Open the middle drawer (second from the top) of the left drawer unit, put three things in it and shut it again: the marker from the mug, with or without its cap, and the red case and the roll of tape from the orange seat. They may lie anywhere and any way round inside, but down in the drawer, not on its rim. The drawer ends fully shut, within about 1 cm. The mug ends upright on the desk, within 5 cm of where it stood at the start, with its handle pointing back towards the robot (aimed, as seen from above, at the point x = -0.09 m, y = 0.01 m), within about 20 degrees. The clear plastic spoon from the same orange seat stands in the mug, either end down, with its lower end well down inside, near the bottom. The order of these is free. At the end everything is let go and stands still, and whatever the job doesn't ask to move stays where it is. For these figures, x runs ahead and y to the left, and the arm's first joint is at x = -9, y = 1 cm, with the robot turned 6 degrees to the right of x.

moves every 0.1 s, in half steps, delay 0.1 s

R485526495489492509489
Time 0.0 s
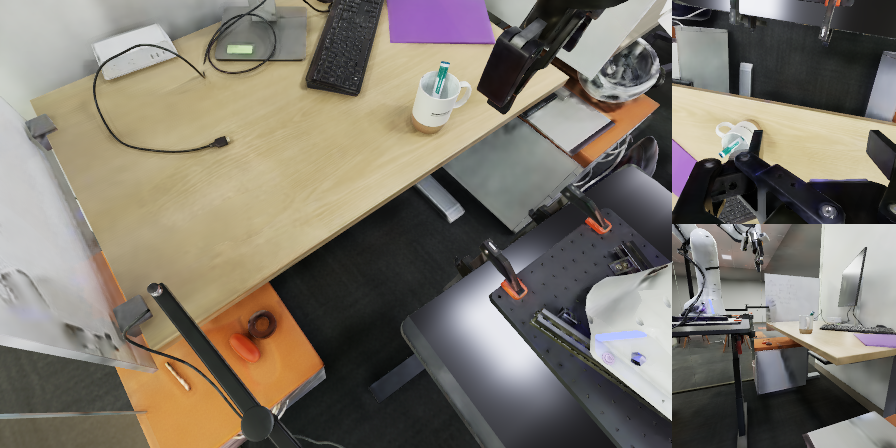C563 R549566324518596520428526436088e637484245

R472554489477484518489
R471552491478484516493
R468564490473480519491
R460570487469478524491
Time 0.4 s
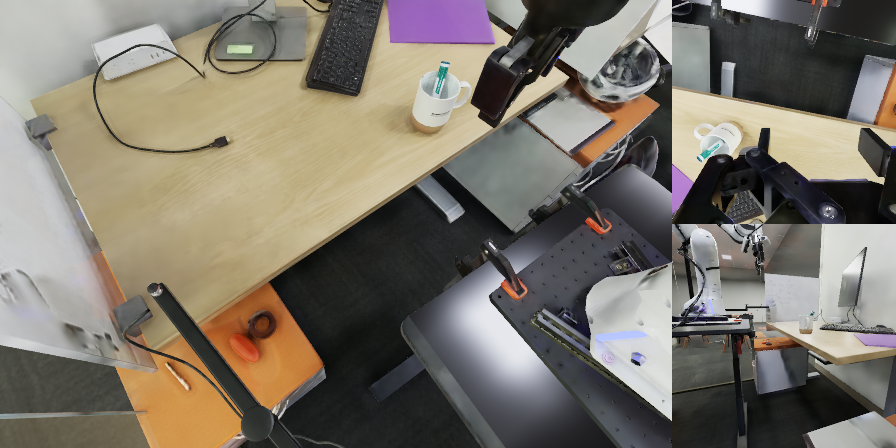C563 R547572323512598513430517430076e637483248

R464558486474480521492
R463564486474480523489
R457570482473478525489
R461562483476480522492
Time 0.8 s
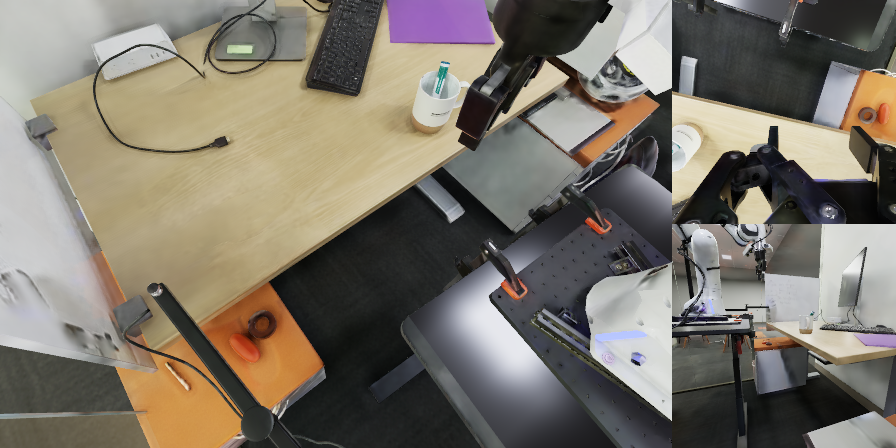C563 R542581321501600500436501423060e636480254

R461570483476480522486
R457574484476480524486
R457576484476480524486
R457582484478480522477
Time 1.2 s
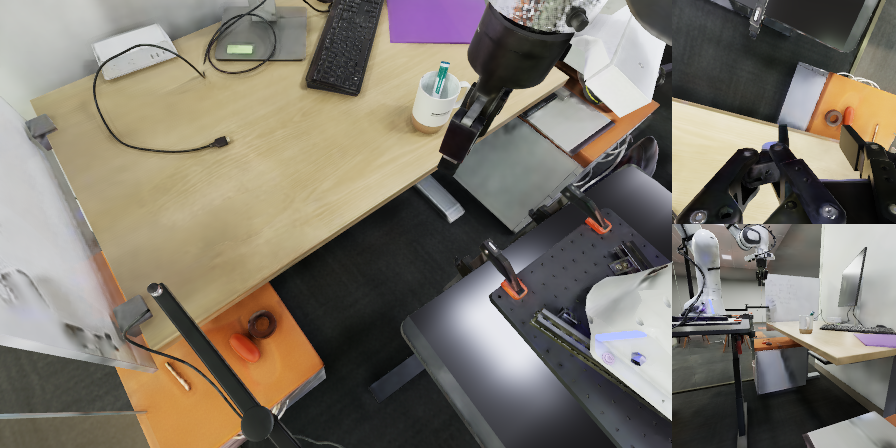C563 R536591318491599488445485418045e632477263

R457586484480480523485
R455588483483480522488
R463570490486486517500
R465572493491486514484
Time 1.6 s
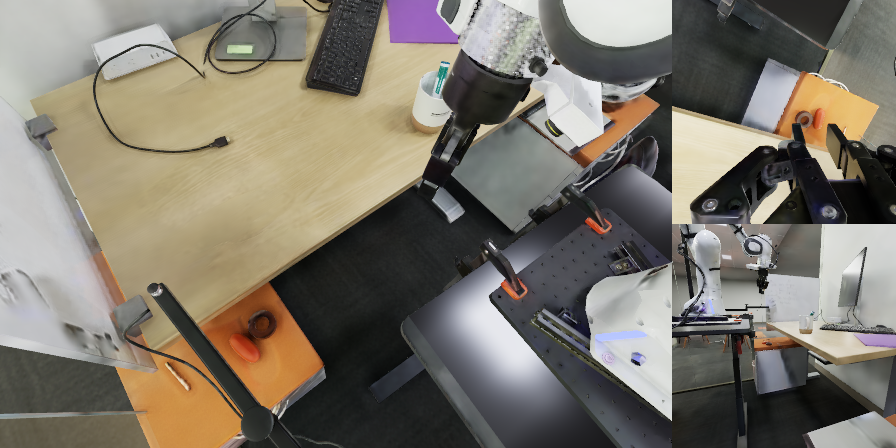C563 R531603314482595476455470416026e624474273

R460574493493486515484
R454580492495484515487
R459568495496486511500
R458574499499486508490
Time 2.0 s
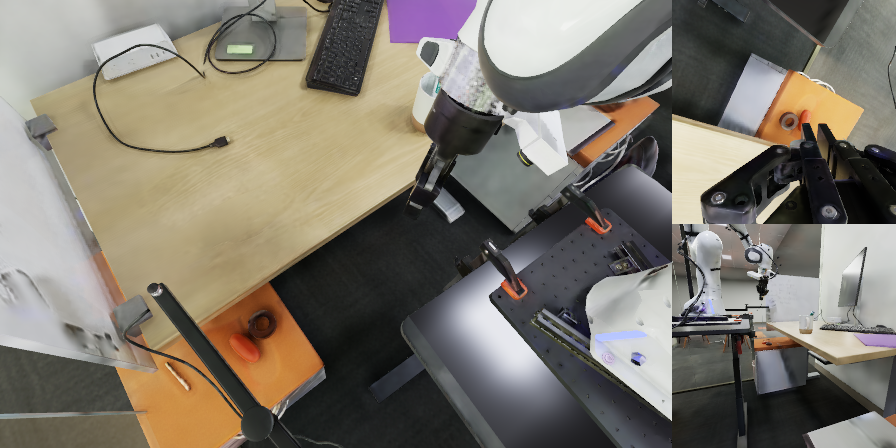C563 R527614311478593470462463415010e613474281

R456578500501486509490
R453586497501486511493
R460574500502488507500
R460578502504488506500
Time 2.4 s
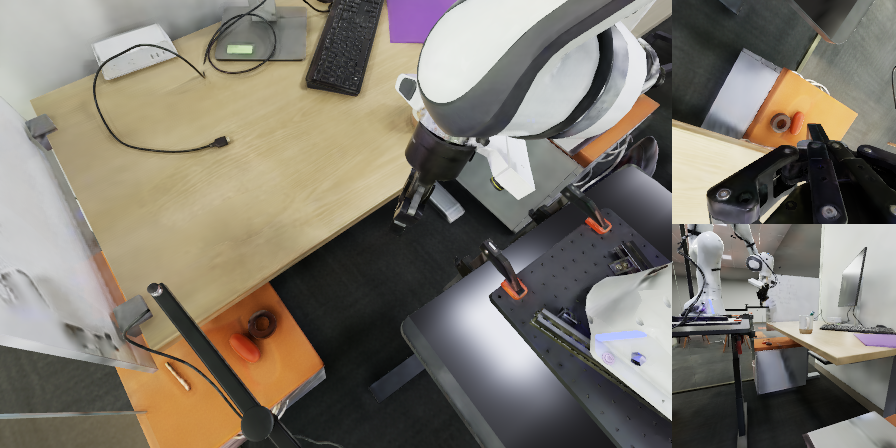C563 R523624308476591467469460413000e599475287

R456582500506488506500
R453590497508486509500
R460576500506488506500
R460582500509488505500
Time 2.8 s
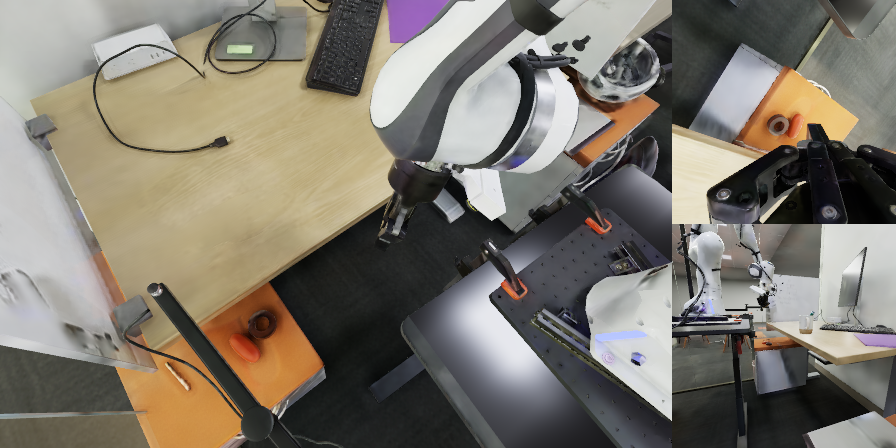C563 R518635307475591466475460412000e585480291

R458586501511488506500
R454592498511486506500
R462578500509488505500
R464582501511488504500
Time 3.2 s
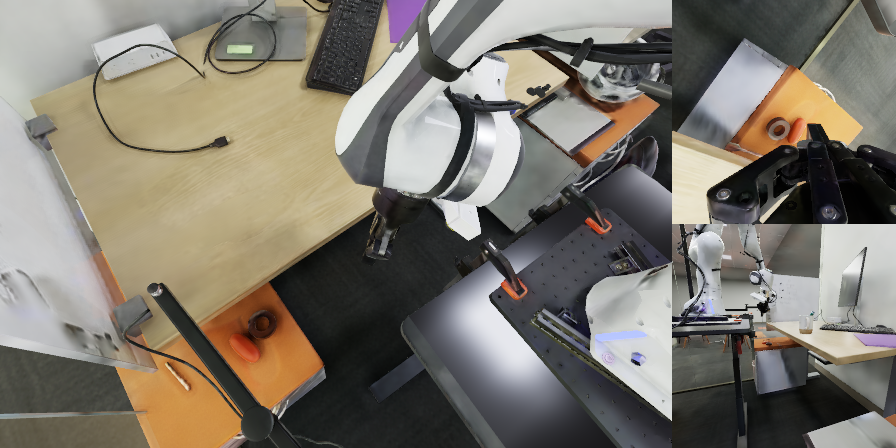C563 R514647305475591467481463409000e573487295

R461586504513488504500
R458594501513486504500
R463578503511488504500
R464584501511488504500
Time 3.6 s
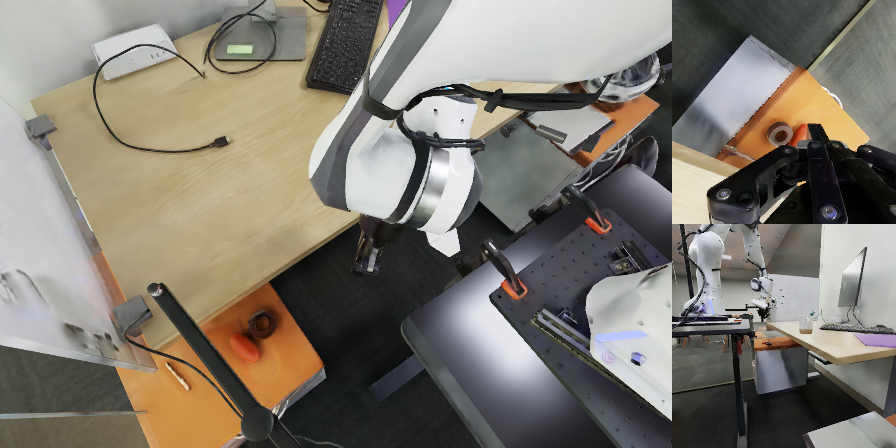C563 R510658303476592469488466407000e563495298

R463588503513486504500
R462594500515484505500
R468580502514486502500
R469584498514486502500
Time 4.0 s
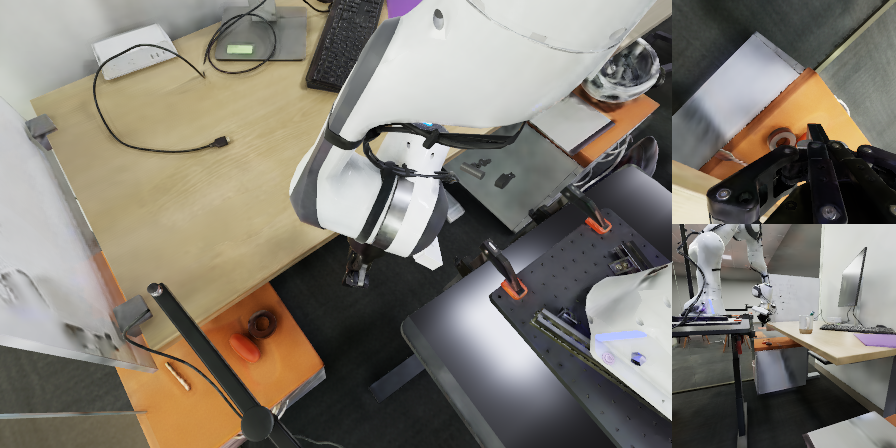C563 R507670302477593472494469405000e554505300

R467588498516484503500
R465594497518484504500
R471580499514486502500
R473584498515486500500
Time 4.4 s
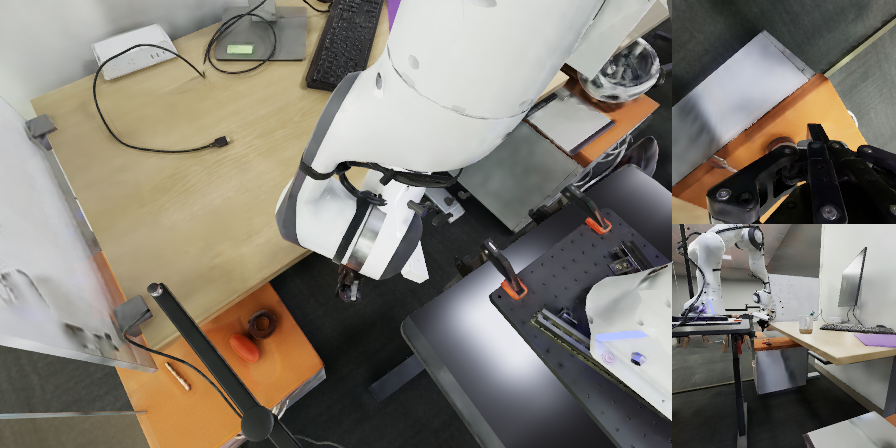C563 R503681300478594474502474403000e546516300

R475588498516486501500
R475596498518484502500
R479580500516486501500
R482584496516486501500
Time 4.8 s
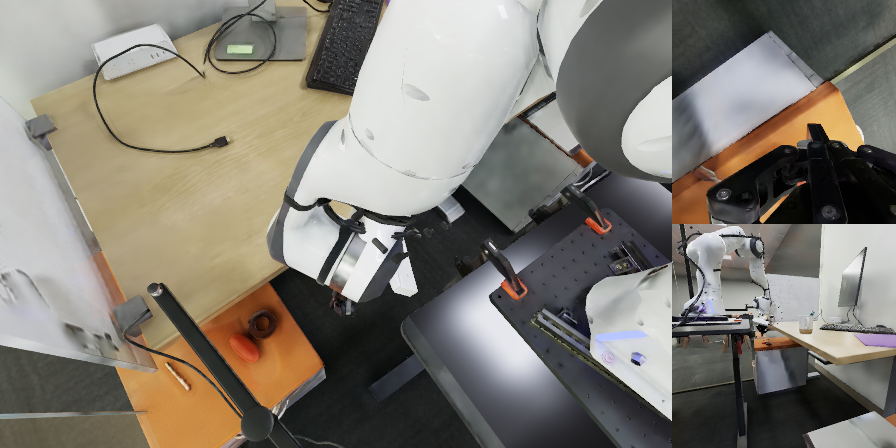C563 R501693297479595477509478403000e540527297

R483586493516486501500
R484590491516486503500
R487596487514486502500
R488600484511486504500
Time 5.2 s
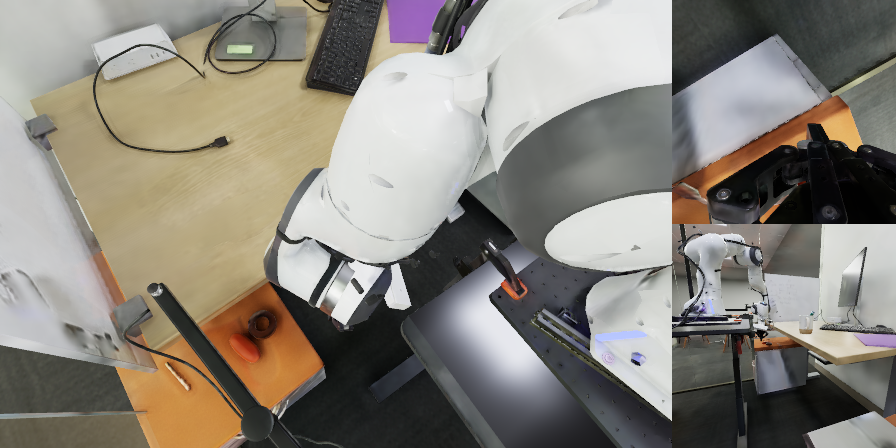C563 R500705293480596480515483403000e536538291

R488576492510490503500
R487570496506492506500
R484566497506492508500
R482564496503490509500
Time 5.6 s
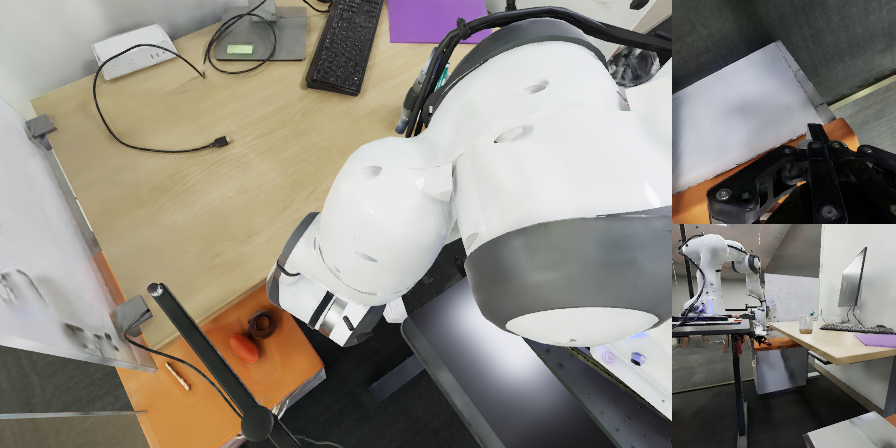C563 R501716289481596482520485403000e534549284

R485566495501490509500
R487562496499490508500
R490558499499492508500
R489552501499492510500
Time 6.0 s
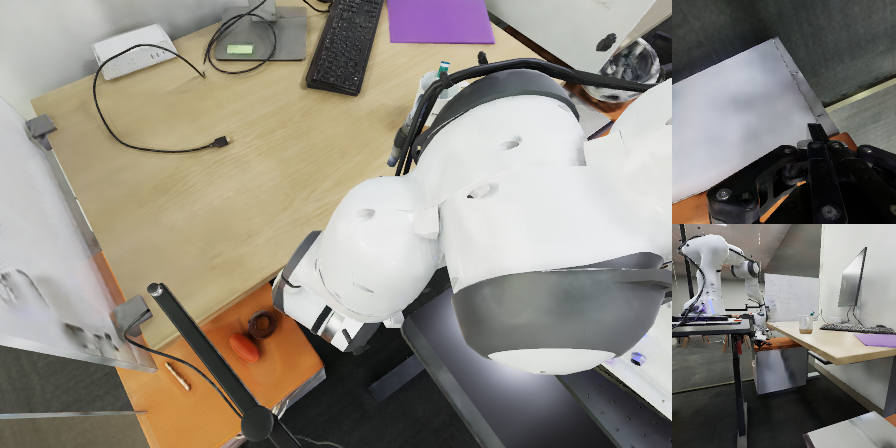C563 R501725287479596479524485404000e533557282

R489550501499494510500
R490548499497494510500
R490548497497492510500
R492548498496492511500
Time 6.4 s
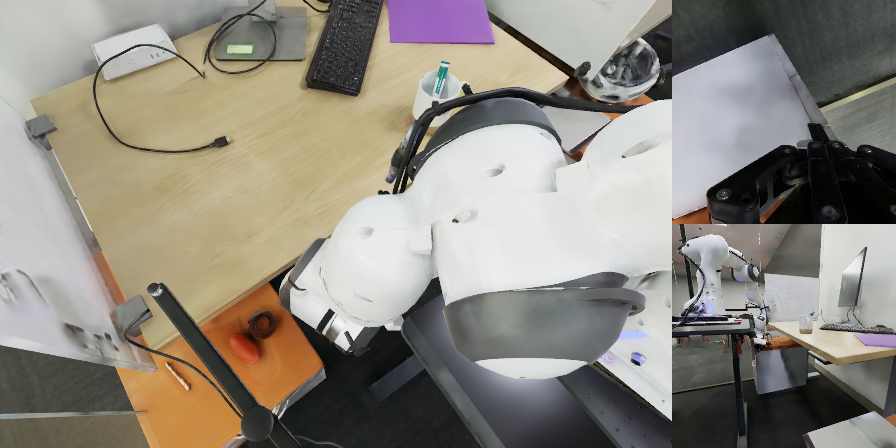C563 R501732285477594476527483405000e534564282

R494546498494492511500
R496546499494492511500
R496546499494492511500
R493534502497494510500
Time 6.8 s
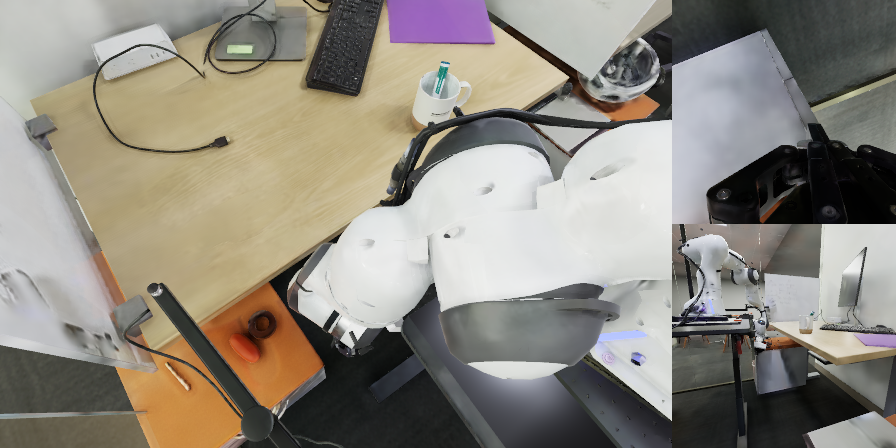C563 R502738283474592471531480407000e535570282

R492530504497496510500
R492526504494496511500
R492524504494496511500
R491518508497498510500
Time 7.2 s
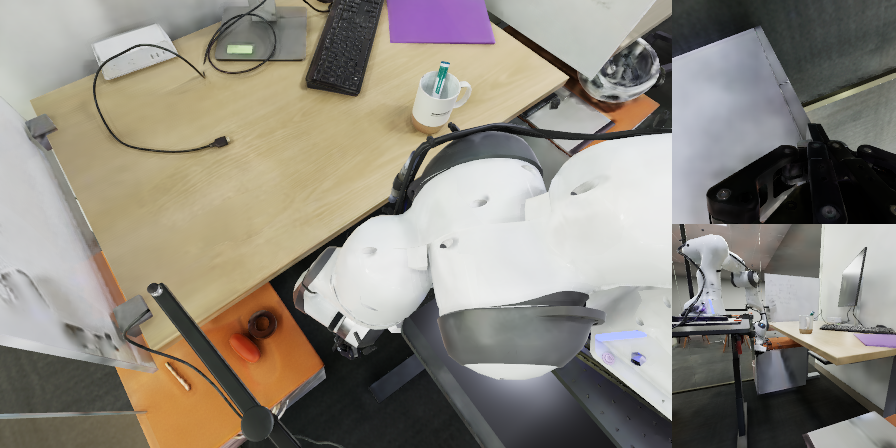C563 R503743282473591468534477409000e536575282

R493518510498498508500
R491516508497498510500
R492518506495496509500
R494520506495496509500
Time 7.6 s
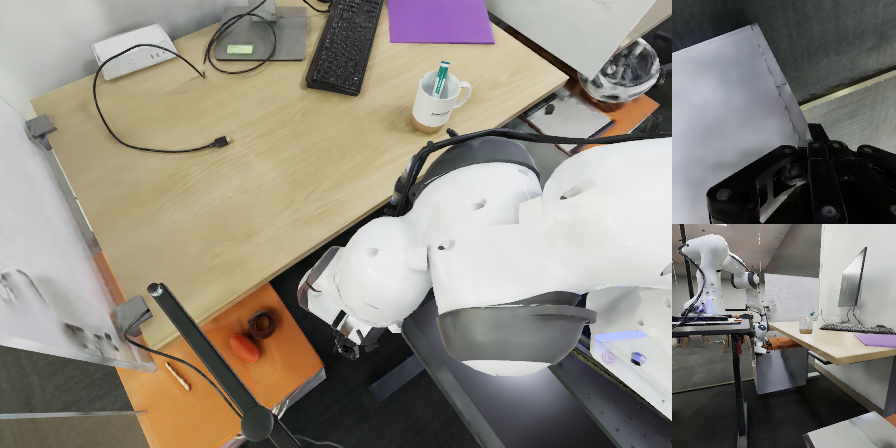C563 R503745281471589465535476409000e536577283

R493516508498496508500
R493512510498498506500
R493506510500498506500
R491502510500498506500
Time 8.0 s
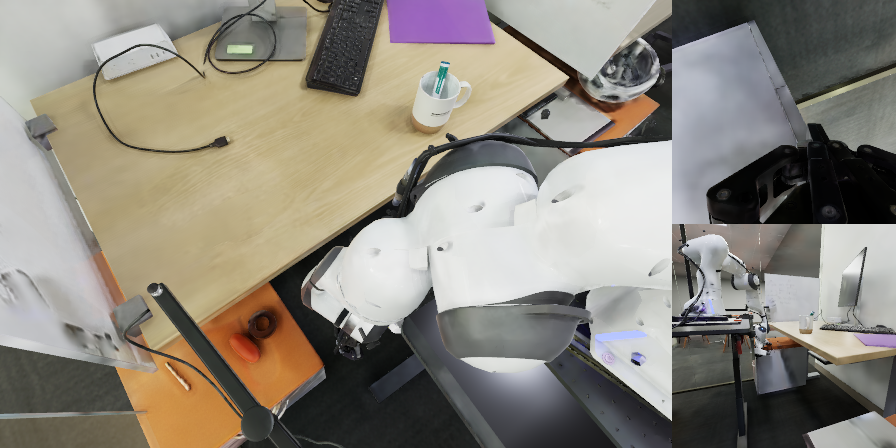C563 R504747281470588464536475410000e537580284

R491500510
R491500510
R493500508
R496502507
